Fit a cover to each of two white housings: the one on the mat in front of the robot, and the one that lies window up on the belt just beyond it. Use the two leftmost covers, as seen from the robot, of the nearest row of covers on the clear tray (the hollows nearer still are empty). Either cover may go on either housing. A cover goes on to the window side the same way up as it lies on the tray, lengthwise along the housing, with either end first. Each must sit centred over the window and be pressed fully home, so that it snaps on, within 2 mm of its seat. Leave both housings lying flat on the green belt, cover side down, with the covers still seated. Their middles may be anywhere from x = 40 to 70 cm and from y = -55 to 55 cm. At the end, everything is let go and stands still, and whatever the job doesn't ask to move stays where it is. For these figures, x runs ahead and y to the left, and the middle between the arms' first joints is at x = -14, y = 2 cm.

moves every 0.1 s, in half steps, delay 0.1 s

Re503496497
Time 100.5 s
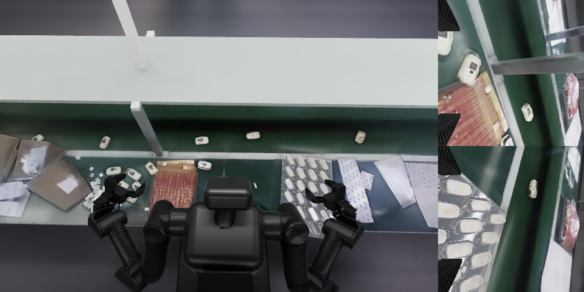C563 R619805356470559575593502536108e584776240 L397806366533558575591502459108e426787253

R501500502499500496500e510488492
R501500502495502493500e521474483
R497500503494502491500e531460475
R492504501492502490500e539448469
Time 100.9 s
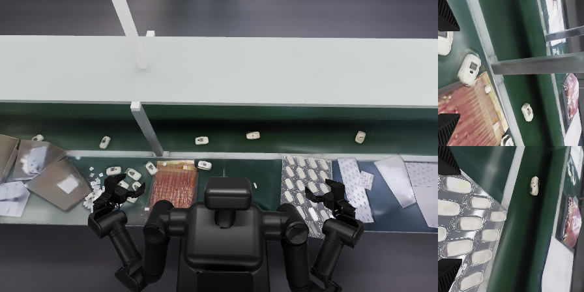C563 R620804357474561575594499534108e588771237 L397806366533558575591502459108e426787253

R484512498488500492500e546436469
R474520495486500491500e551426471
R467528487483500490500e554418474
R454536477480498493500e554412479
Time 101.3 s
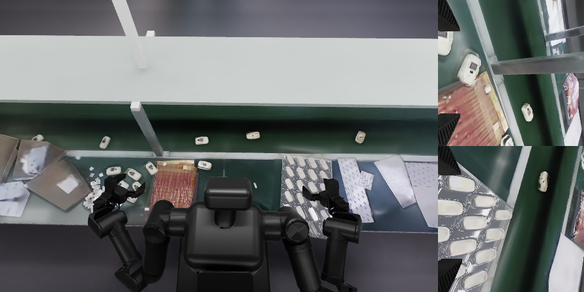C563 R617807357480569570595495532108e597758232 L397806366533558575591502459108e426787253

R450546466476498494500e556408489
R444552456474498493500e557408497
R439556443472498494500e553410505
R437554433473498496500e548416511
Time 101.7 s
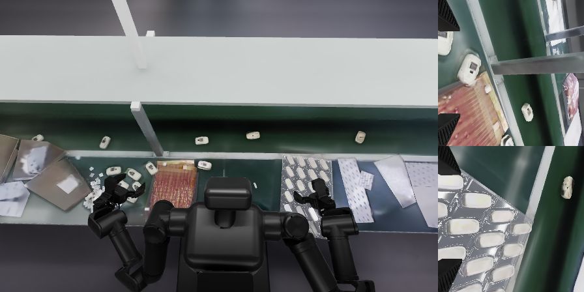C563 R607816350485580558595495531108e608741231 L397806366533558575591502459108e426787253

R440552425473498496500e543424517
R443546421473498496500e541434522
R448538424473496498500e536446525
R458528433478496498500e528458521
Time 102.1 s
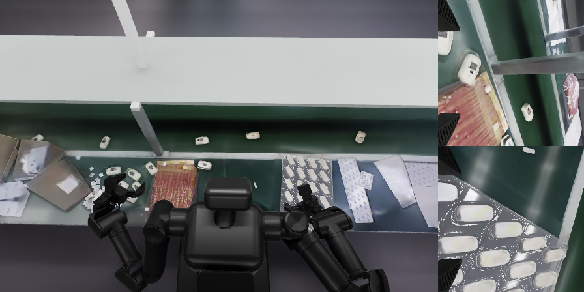C563 R596825335487590542595498532108e615728234 L397806366533558575591502459108e426787253

R470520447484498498500e519468516
R480512467489498500500e511480511
R490506485e504492505
hold
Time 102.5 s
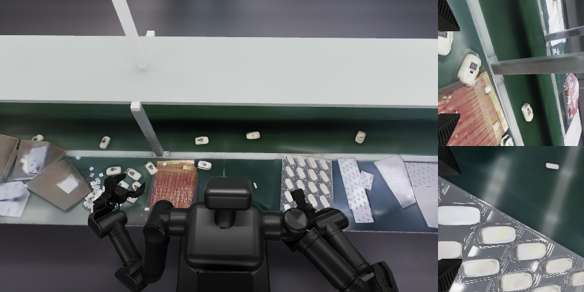C563 R592828328487593535594500533108e619724237 L397806366533558575591502459108e426787253

hold
hold
hold
R500508500500502500460
R499514498500504500460
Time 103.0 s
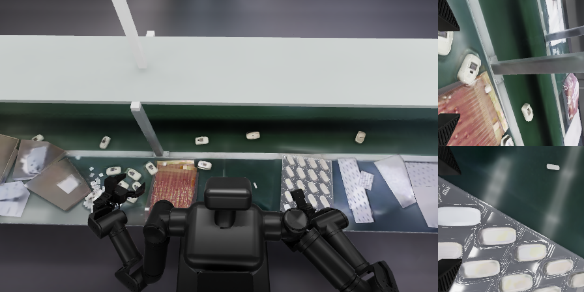C563 R592829328488593535594500533104e619724237 L397806366533558575591502459108e426787253

R497518499500502500460
R498516501503500501460
R499510503501500502460e508494510
R499504496498502501460e507494508
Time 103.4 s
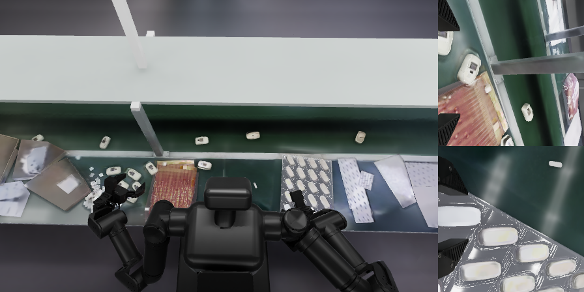C563 R592831328488593536595500532050e619725238 L397806366533558575591502459108e426787253

R500500500500500500460
R496502495499500503464
R499502496498500501474
R499502496498500501474
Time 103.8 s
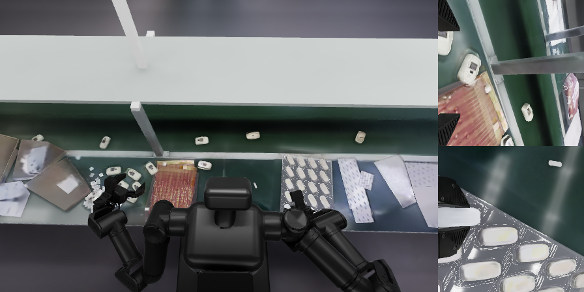C563 R592831329488592536595500532027e620724238 L397806366533558575591502459108e426787253

R499502498500500500474
R499490498
R499478498
R503468501
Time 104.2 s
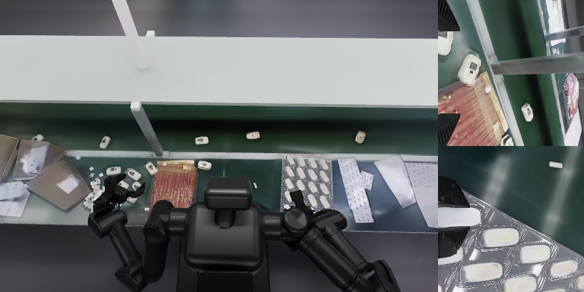C563 R592830328487593535595501532027e620723238 L397806366533558575591502459108e426787253

R504466505
R504466505e497472497
R504468505e498470501
R506468504
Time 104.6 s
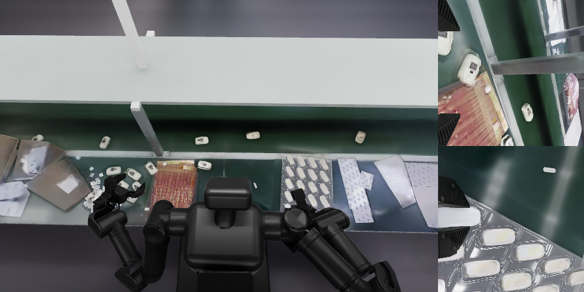C563 R592824327487593535595501532027e618719236 L397806366533558575591502459108e426787253

R504468505
R504480505
R504492505
R503498503
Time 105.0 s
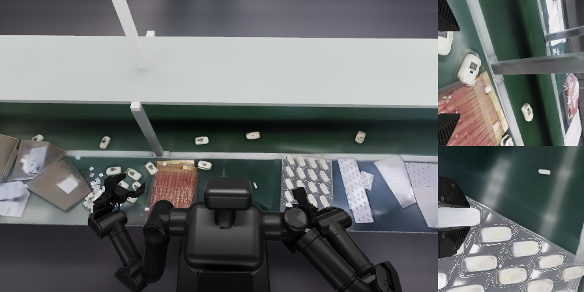C563 R592820328488593535595500532027e617716235 L397806366533558575591502459108e426787253

R503498503
R503498503
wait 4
R496500501498498501490e507502506
R491504506496492501490e520504518
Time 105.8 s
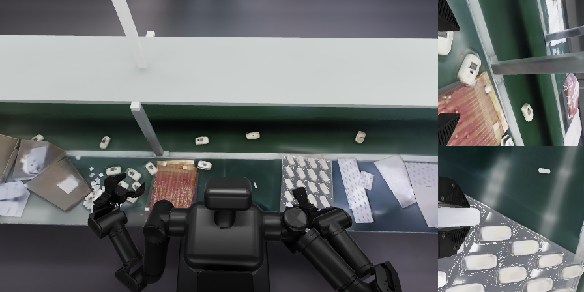C563 R592820328488593535595501532027e618717237 L397806366533558575591502459108e426787253

R485508512496482501490e536510535
R481512518494474502490e549512554
R475514523493468503490e562518574
R469514531491462504490e568522596
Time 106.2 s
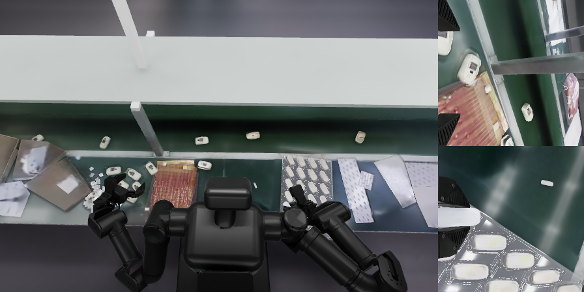C563 R588822330481594528588504547027e626719247 L397806366533558575591502459108e426787253

R463512536490458502490e566524613
R457508543490454502490e562524630
R449504546490452502490e552522641
R448500548491452499490e537522649
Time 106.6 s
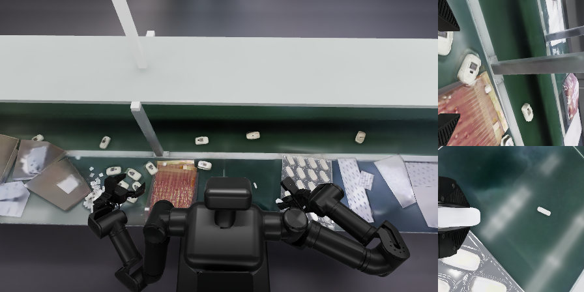C563 R579824337472595513569511571027e637723270 L397806366533558575591502459108e426787253

R442494549493452498490e522518653
R437490548493454498490e507516652
R433488544494458496490e492514647
R432486535494460496490e479510637
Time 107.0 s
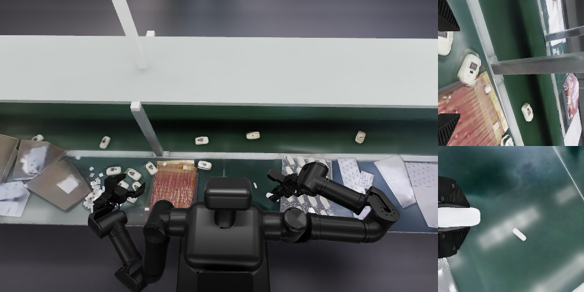C563 R567823346472596498544514589027e640726299 L397806366533558575591502459108e426787253

R434482528495464498490e472506621
R443482525497468497490e467500601
R452484519497474497490e468500582
R463486515497482499490e472500560
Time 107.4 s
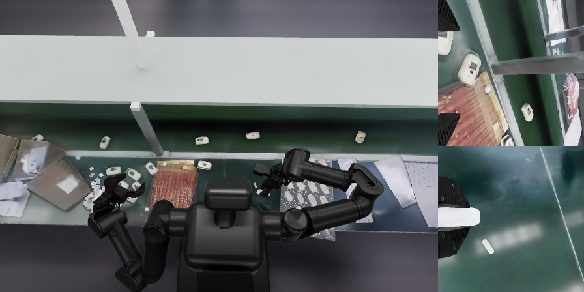C563 R556820350475596488523518596027e635727319 L397806366533558575591502459108e426787253

R476492510500490500490e484500534
R491496506e493500516
R499498503
hold
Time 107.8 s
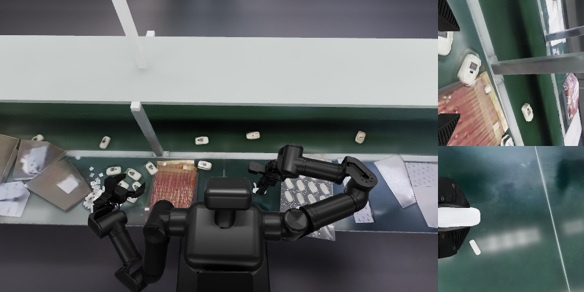C563 R553818351476596487519518597027e632727326 L397806366533558575591502459108e426787253

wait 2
R494502507e494500511
R479504523e485502527
R458510547503500503490e470506550
R434512567507500506490e456508567
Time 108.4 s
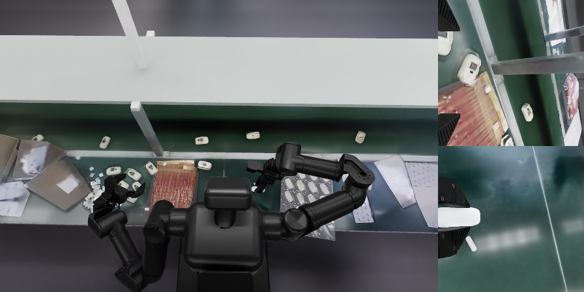C563 R549819356475596488519516597027e628727331 L397806366533558575591502459108e426787253

R414516577507500506490e439510580
R396518586509502505490e420512592
R378518589509502507490e405512591
R366518585509502507490e395512587
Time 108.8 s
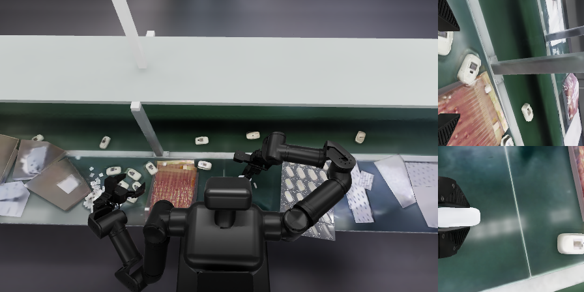C563 R528822374470595495519511597027e614729347 L397806366533558575591502459108e426787253

R359516579511504506490e385512578
R357514567511506506490e379512565
R361510557510506504490e382510551
R373508544509506505490e391508539
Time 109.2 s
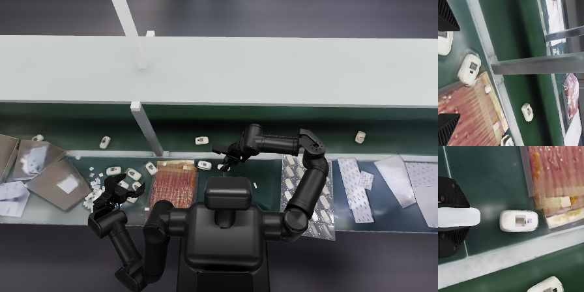C563 R500824389466594505523504597027e593731360 L397806366533558575591502459108e426787253

R392504532509504505490e409506525
R422504520505504502490e431506515
R452504510e456504509
R480502504e482502503
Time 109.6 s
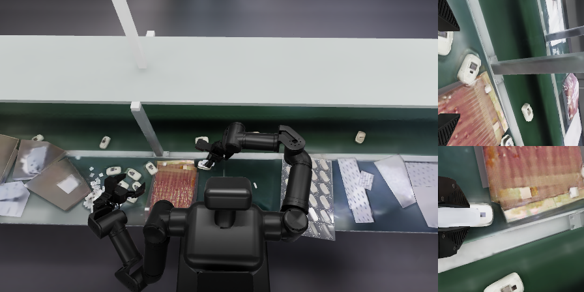C563 R483824394464593509526500597027e578732365 L397806366533558575591502459108e426787253

R496502501
hold
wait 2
R493510498
R487518499
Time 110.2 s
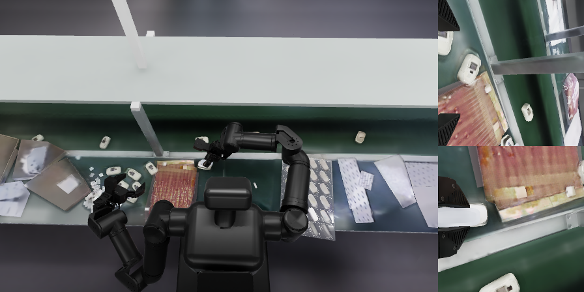C563 R482825394464593509526500597027e576733365 L397806366533558575591502459108e426787253

R481522497
R483524496
R490518497
R497514499
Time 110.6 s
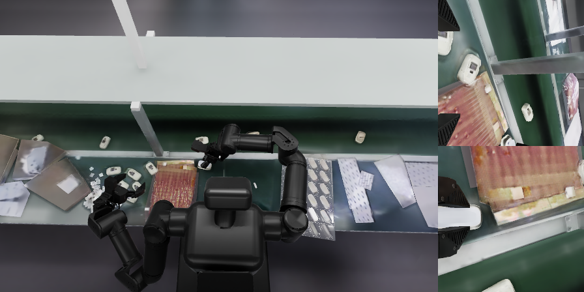C563 R479829393464593509526501597027e573735365 L397806366533558575591502459108e426787253

R501512502
R501512497
R501512497
R501514497
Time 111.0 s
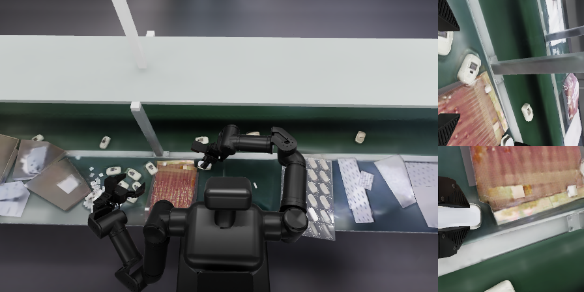C563 R479830394464593509526500597027e573736365 L397806366533558575591502459108e426787253

R501510497
R501504497e504512499
R501504497e504512499
R499504498
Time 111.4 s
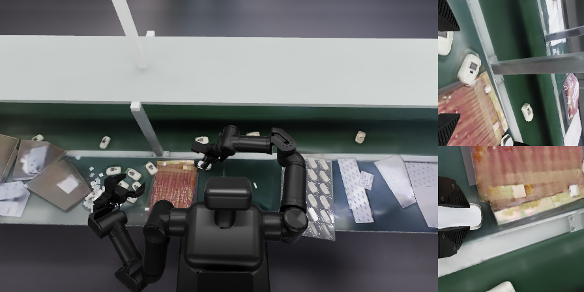C563 R479831394464593510526500597027e573737365 L397806366533558575591502459108e426787253

R501492497
R501480497
R502470499
R500464506
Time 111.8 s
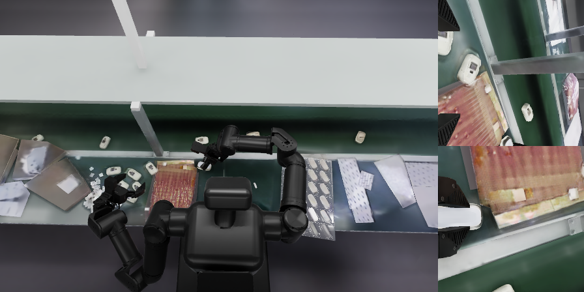C563 R479828393464593508526501597027e573736365 L397806366533558575591502459108e426787253

R502466506
R502466506
R502466506
R500468506
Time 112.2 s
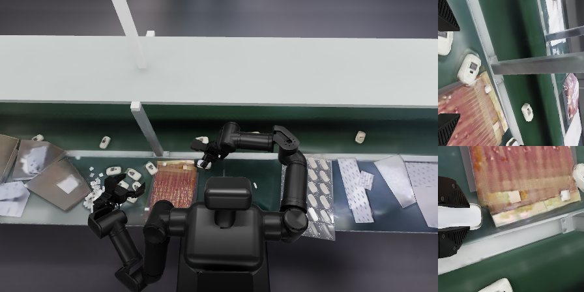C563 R479822393464593508526501597027e574733365 L397806366533558575591502459108e426787253

R500480504
R501492504
R503498503
R503498503
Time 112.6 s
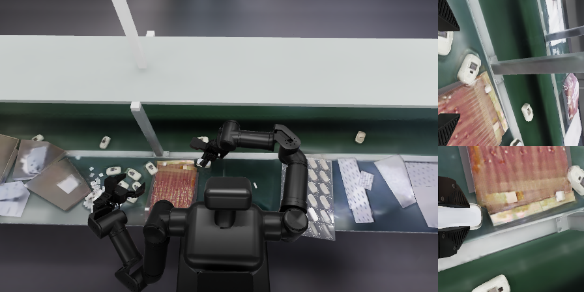C563 R479820393464593509526501597027e574732365 L397806366533558575591502459108e426787253

R501498504
R501498504
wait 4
R499500496499500503490e506500500
R497500486495500509490e516504498
R493502471486502514490e528506495
R489504457478506521490e538510492
R488500447471508529490e549514489
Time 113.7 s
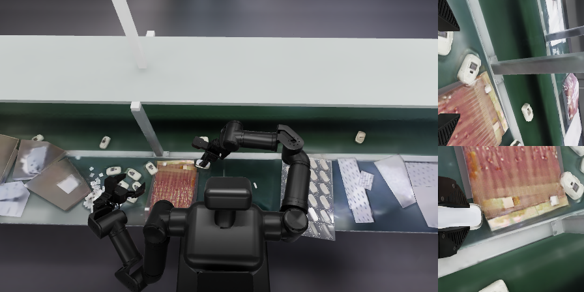C563 R477819389454589502527511596027e580733364 L397806366533558575591502459108e426787253

R489490444466510533490e560516483
R488476447465514537490e567516478
R487462451463518543490e573516473
R495450461463520547490e578516465
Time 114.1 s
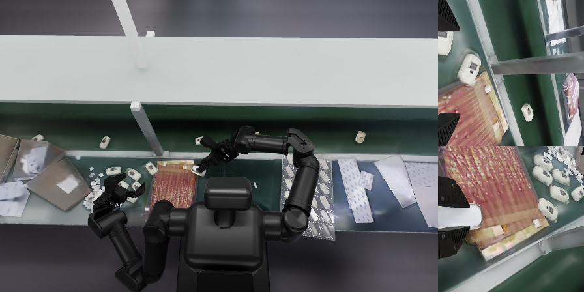C563 R473813378431571487528543586027e592735360 L397806366533558575591502459108e426787253

R505436479464524551490e581516459
R514426497467528552490e580514453
R527420513470532550490e576512448
R540418529472534550490e573510445
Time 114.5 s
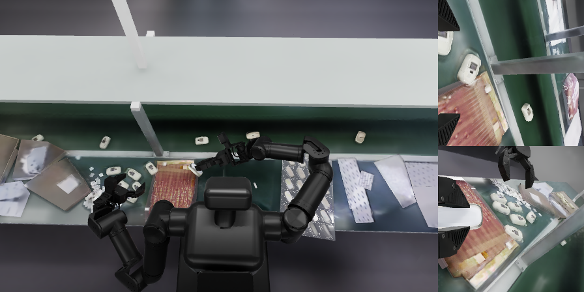C563 R474796378407536490521570568027e608738351 L397806366533558575591502459108e426787253

R556420543478536547490e566508444
R568428553483536543490e561504443
R577436553486536540490e553502444
R581448552490536534490e546502447
